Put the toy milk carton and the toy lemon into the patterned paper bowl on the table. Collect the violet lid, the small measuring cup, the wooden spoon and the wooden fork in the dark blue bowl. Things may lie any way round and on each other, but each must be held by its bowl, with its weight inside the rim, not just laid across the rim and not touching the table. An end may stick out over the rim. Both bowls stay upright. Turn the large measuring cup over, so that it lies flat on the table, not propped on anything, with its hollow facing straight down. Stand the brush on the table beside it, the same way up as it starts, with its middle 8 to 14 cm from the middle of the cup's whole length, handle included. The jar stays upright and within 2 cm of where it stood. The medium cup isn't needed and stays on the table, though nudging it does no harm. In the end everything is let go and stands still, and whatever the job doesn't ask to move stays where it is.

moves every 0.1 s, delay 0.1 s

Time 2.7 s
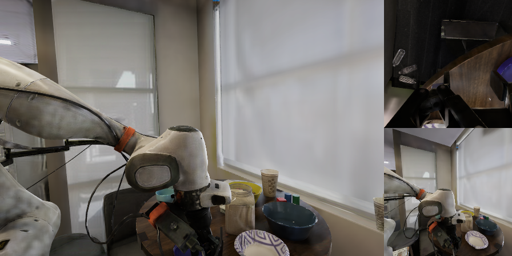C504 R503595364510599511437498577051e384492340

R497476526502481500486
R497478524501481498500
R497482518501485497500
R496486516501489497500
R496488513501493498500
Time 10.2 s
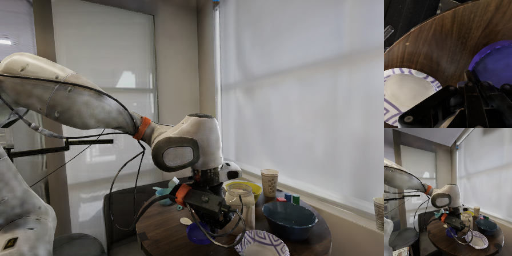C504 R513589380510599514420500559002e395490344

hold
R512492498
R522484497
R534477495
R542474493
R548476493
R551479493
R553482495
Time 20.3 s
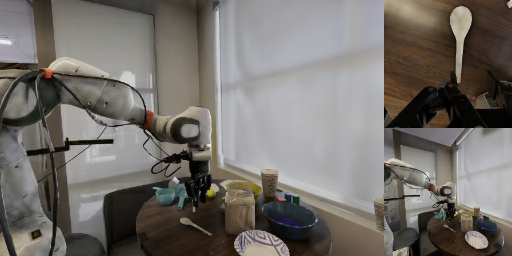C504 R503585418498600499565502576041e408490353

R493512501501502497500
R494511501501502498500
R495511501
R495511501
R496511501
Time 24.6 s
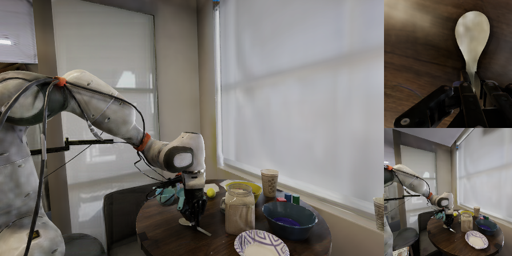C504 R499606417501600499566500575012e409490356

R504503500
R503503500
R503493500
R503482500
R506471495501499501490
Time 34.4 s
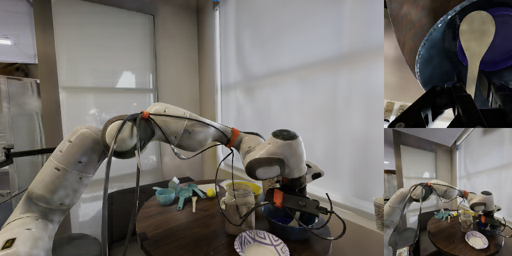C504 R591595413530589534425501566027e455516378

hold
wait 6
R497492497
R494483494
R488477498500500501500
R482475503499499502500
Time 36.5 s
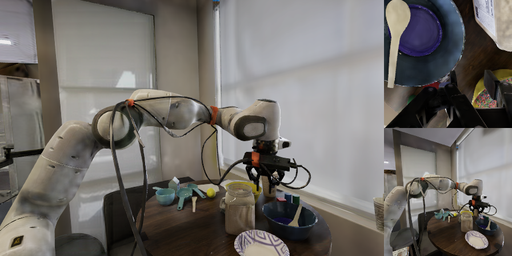C504 R565577429504598521411493546041e447510381

R477499525488486505500
R476499524490486504500
R473501521491485503500
R471501519492484502500
R468502516492484500500
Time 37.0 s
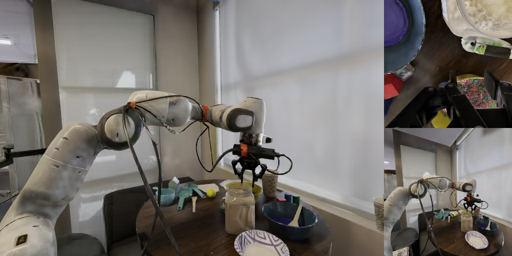C504 R551576441494599509405491530041e445511386

R464502513493484499500
R458503510494483498500
R456504509496483497500
R457506508497484495500
R456507508498486494500
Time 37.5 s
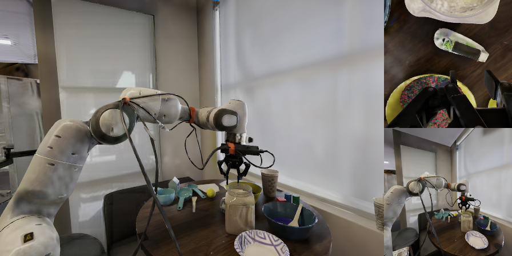C504 R537577448494600501401494513041e437506386

R456508507499488494500
R455508507499490495500
R455508508499493496500
R457507509500496496500
R458507510500499496500
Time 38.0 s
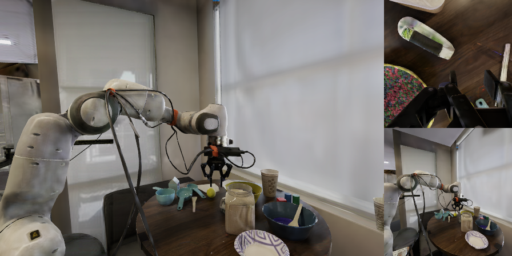C504 R520581453497600500400497501041e426499381

R459507511500500496500
R461507513499501496500
R466506513499501497500
R476504510500501497500
R483505508500501496500
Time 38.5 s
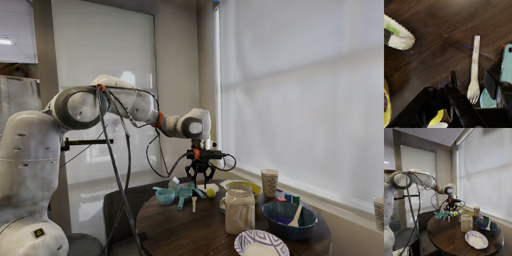C504 R503584458496600500400496501041e420495377

R489505506500501496500
R491506506499501496500
R494504506499500496500
R498505505500500496500
R502505503500501496500
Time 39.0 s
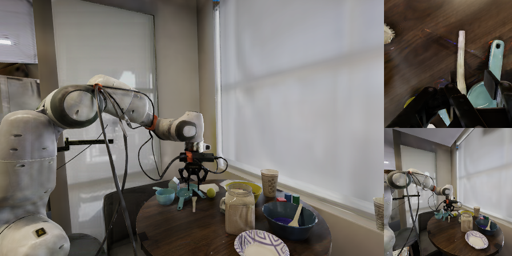C504 R498587460497600500400497501041e418494376

R504506501500501496500
R505506501500501496500
R505506502500501496500
R505504502499501497500
R505501503499500497500
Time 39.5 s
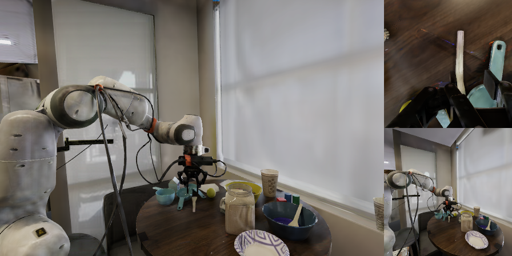C504 R497590460497600500400497501041e418494376

R506499503500500497500
R507498504500500496500
R507498503500500496500
R506498503500500497500
R505498502
R504498501
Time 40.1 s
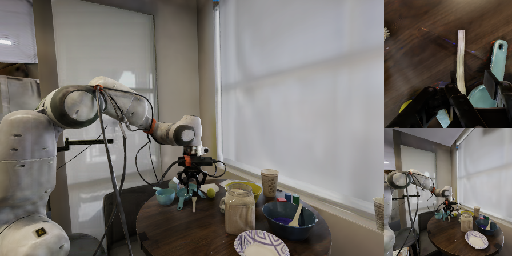C504 R497591461499600500400499501041e418494376

R504499500
R503499500
R502499500
hold
hold
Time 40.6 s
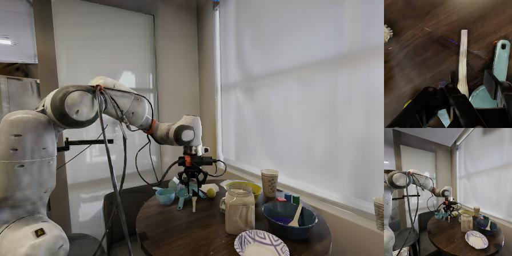C504 R498591460500600500400500501041e418494376

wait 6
R500513499
R500526499
R499538499
R499546499
R499540499
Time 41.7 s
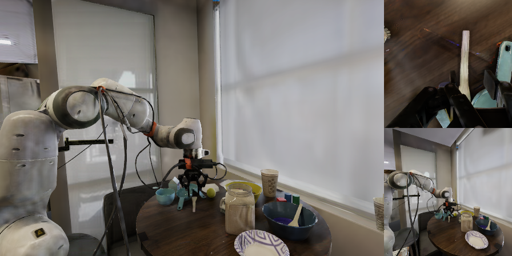C504 R498597460500600500400500501041e419495378

R499531500
R499520500
R499514501
R499512501
R499512501
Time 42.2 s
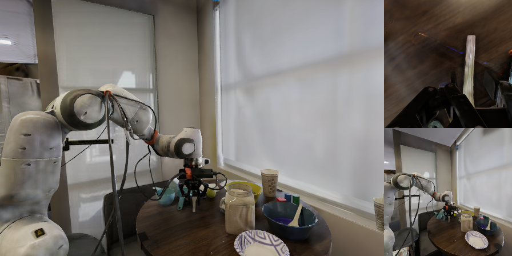C504 R498605460500600499400500501041e420496380

R499511500
R499509500
R498507501501500500460
R498506501501500500460
R498506501501500500463
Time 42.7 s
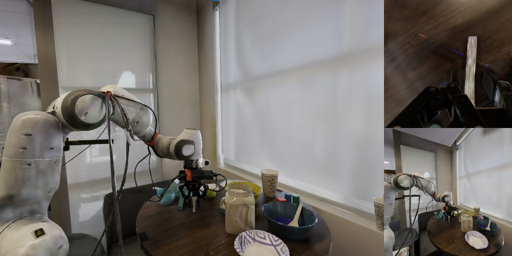C504 R498606460500600499400500501028e420496380

R498506500501500500473
R498503498500500501482
R498503498500500501486
R498503498500500501486
R498503498500500501487
R498503498
R498503498
R498503498
R498503498
R502499493
R505494488
R510484485
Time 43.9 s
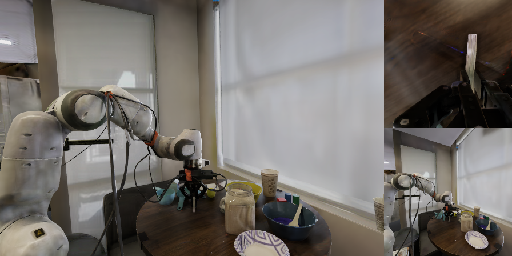C504 R499606460500600500400500502014e421496380

R513475483
R518465485
R523457489
R529454493
R533456495
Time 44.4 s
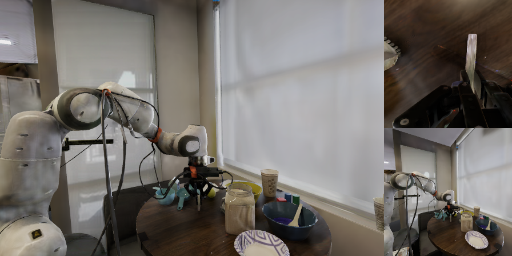C504 R505600455500600500400500503014e421496378

R525467498
R516479501
R508489504
R504494505
R504494504
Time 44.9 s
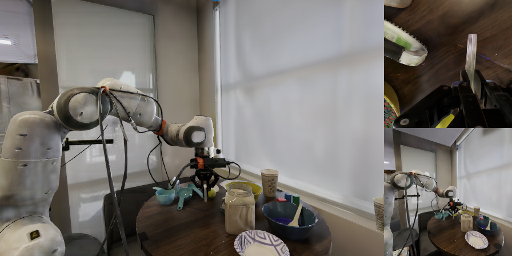C504 R511592454500600500400500502014e422496378

R504494504
R503495503
R501497501
hold
hold
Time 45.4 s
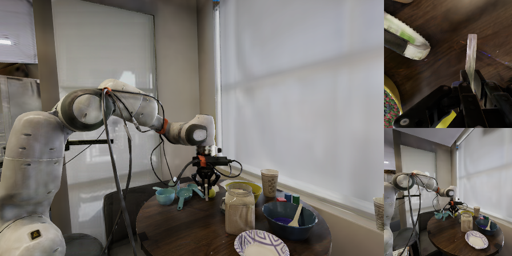C504 R512590455500600500400500501014e423497379

hold
hold
R510493498
R521486498
R533481498502502499490
R542480498504504499490
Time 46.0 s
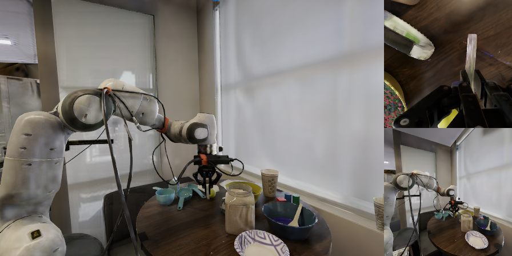C504 R515588454500600500400500501014e424497380

R547483498506507499490
R549486498507508499490
R549489497508510499490
R549491497508511499490
R550493496508511499490
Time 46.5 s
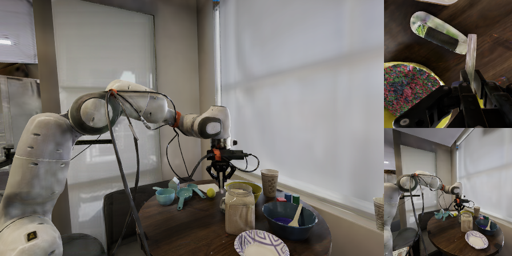C504 R532581453502600510401501512014e431500382

R551495495508511498490
R552497493508512498490
R552499492508512497490
R553500489508513497490
R553502487508513496490
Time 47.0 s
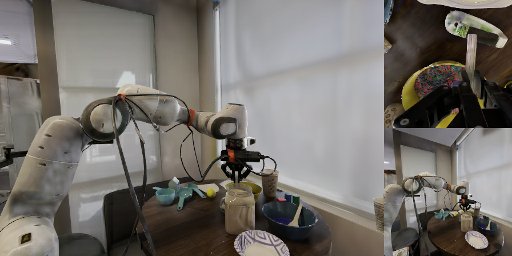C504 R549579449504598519403499526014e438505383

R551503483507513496490
R550504480507514496490
R547505476507514496490
R545506473507515496490
R541507469506515496490
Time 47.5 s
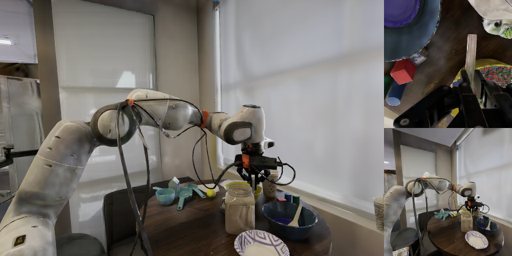C504 R563580442510596526407499538014e444508382

R538508467506515496490
R534509465505515496490
R530510463505514497490
R525512460504513497490
R521513458504511497490
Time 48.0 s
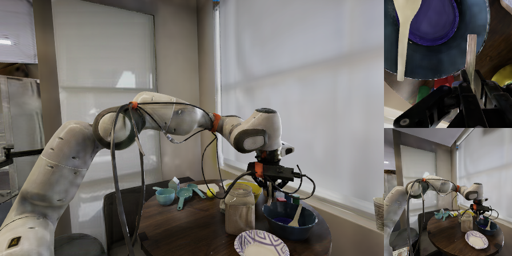C504 R575583429517594529414500550014e448510379

R516515458503508498490
R512515461502505498490
R509513468501504498490
R507513475501503498490
R505514481501502498490
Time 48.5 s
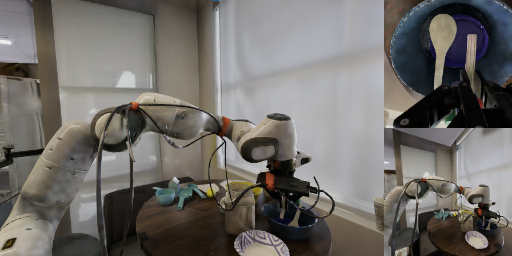C504 R580588414519593530418499557014e450511376

R504514484
R503513485
R503510488
R503510491
R502510493
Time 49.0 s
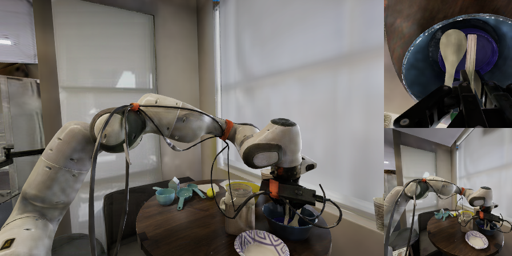C504 R581591410519593530418499557014e451511375

R502512494
R502513495
R502511495
R502508496
R502505496
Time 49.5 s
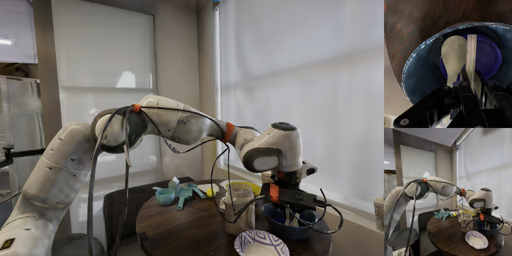C504 R581594410519593530418499557014e451511375

R502503496
R502503496
R501503497
R499501499
R498499500501500499516
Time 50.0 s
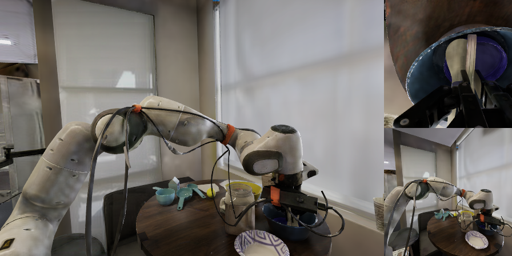C504 R582596409521593530418500558014e451511375

R498498501500500500516
R497497501500500500516
R497497500500500500507
R497497499
R498499499
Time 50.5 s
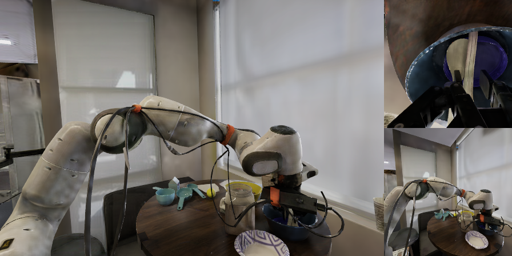C504 R582595409522593531418500558030e451511374

hold
hold
hold
hold
hold
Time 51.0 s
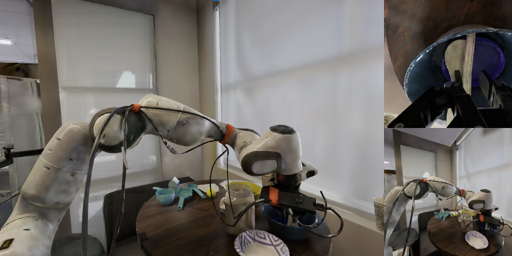C504 R581595409522593531418500558029e450510374

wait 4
R499491497
R497482494
R495475499
R493470505
R491470518
R489471530500501503500
R488474539500501503500
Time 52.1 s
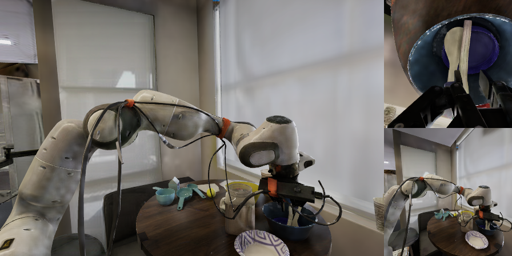C504 R580585412524592531418502557029e448508374

R487476543500501503500
R485479542500502504540
R484480540499502504540
R481481538499502504540
R478482537499501504539
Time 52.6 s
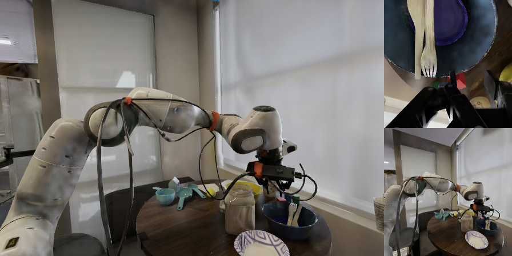C504 R575578429523592531417502556051e444507377

R474484536499500504529
R471485534498499505520
R468487532497498506511
R466489531497496507500
R464490529496496507500
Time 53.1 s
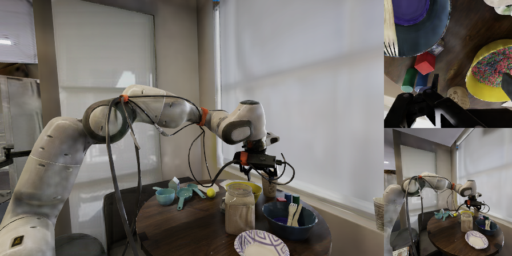C504 R565573443519593531415500552080e440505380

R463491528495495507500
R462493527495495506500
R461493526495495506500
R459495524495495506500
R458496522494495506500
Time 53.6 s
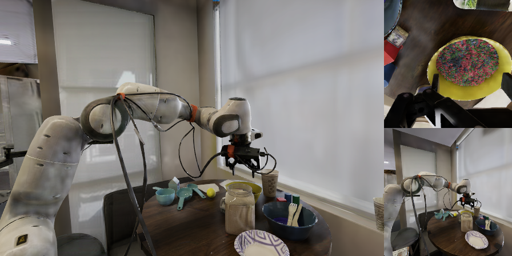C504 R551571455512595528410498543080e437503382

R457497521494495505500
R456498520493495505500
R454499519493495505500
R454500518493495505500
R454500518493495504500
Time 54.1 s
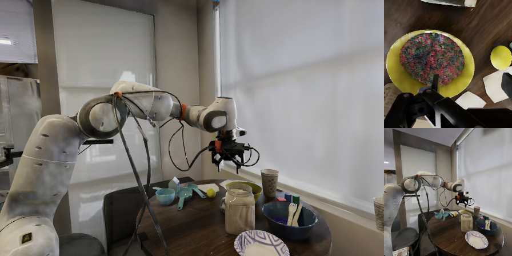C504 R536570466506597522406498534080e433502383

R454500517492496504500
R454501516492496503500
R455501516492496503500
R455501516491496503500
R456501516491496503500
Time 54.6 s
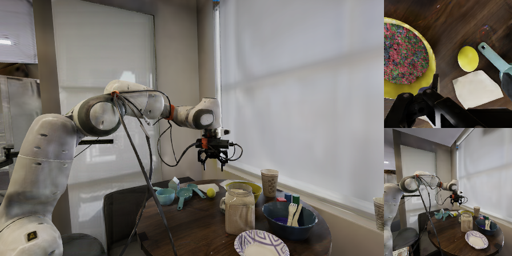C504 R520571475503599515403499524080e428501386

R457501516491496503500
R458501517491496502500
R459501517491497502500
R460501518491497501500
R461500519492499501500
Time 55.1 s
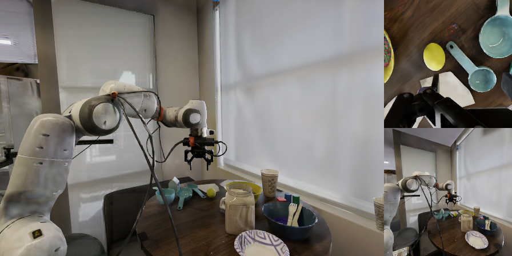C504 R503572484501600506401500515080e425501388

R462500520493500501500
R464501522495501501500
R465502522496502501500
R466504523496503501500
R466506523496503501500
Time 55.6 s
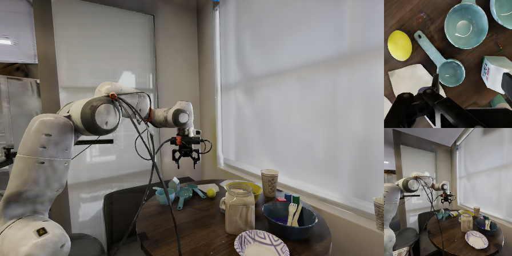C504 R489573492501600503401500511080e421501391

R467509524497504501500
R471510522497504501500
R479509518497504500500
R485510515497504500500
R490510514498504500500
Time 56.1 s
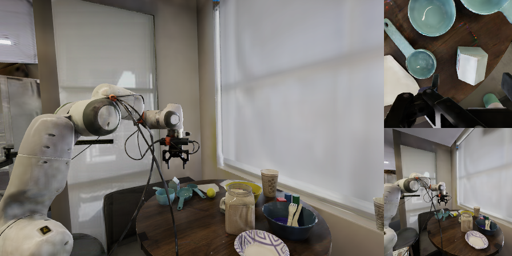C504 R475575500500600501401500511080e419501393

R492510513498504500500
R495509513499503500500
R498510511499503499500
R501510509499503499500
R503512507499504499500
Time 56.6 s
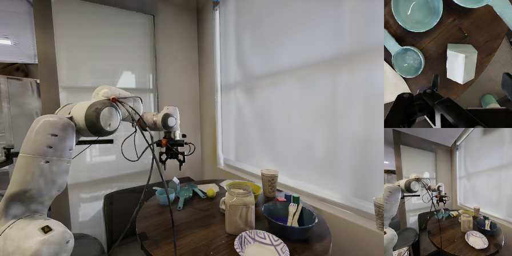C504 R470578503500600500401500511080e418502395

R503513506499504500500
R503513505499504500500
R503511504499504500500
R502509503500503500500
R502506503500503500500
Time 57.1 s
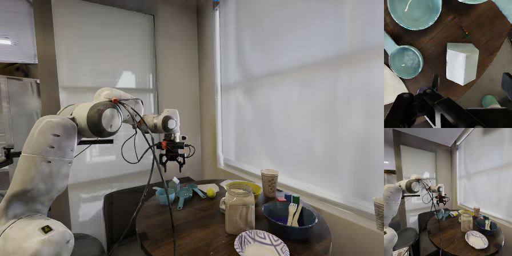C504 R471581504500600500401500512080e419503396

R502505502500503500500
R502504502499503500500
R502503502499503500500
R502503502499503500500
R502502502
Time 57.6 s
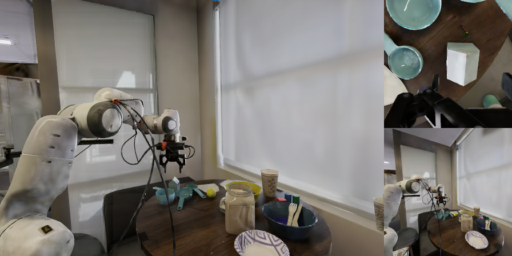C504 R471582504500600500401500513080e419503397

R502501502
R502500502
R502498502
R502498501
hold
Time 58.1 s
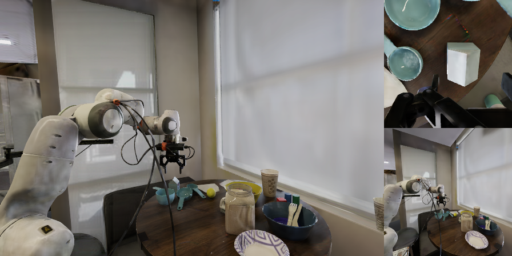C504 R471582505500600500401500515080e419503397

hold
hold
R500500498
R499500498
R499500498
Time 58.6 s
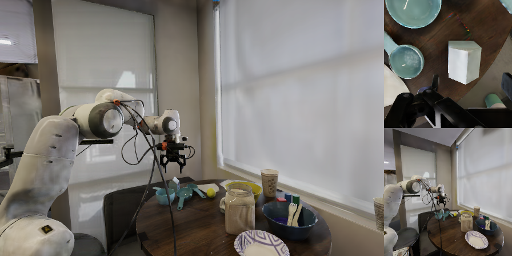C504 R471582505500600500401500515080e419504397

hold
hold
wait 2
R500512499
R500525498500501500500
R501536497
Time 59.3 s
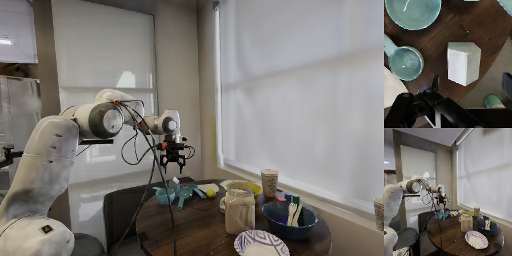C504 R471583505500600499401500515080e419504398

R501542498
R501535499
R500527500
R500518500503501499500
R500513500503501499500
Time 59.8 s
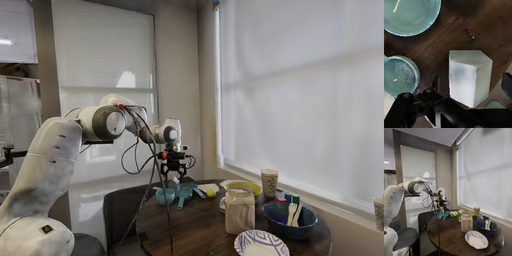C504 R471595504499600497401499515080e420506400

R499508499503501499500
R499505499
R499504499503501499460
R499503499503501499460
R499502499502501499460
